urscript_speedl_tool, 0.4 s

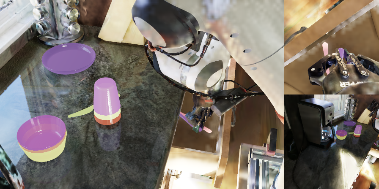R 187 811 857, -5 100 2, -74 -3 -67, 21. Camera 883, 0 62 79, 100 0 0

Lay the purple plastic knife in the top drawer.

speedl(in_tool([-0.005, 0.003, 0.050, 0.00, -0.01, -0.09]), a=5)
rq_move(255)
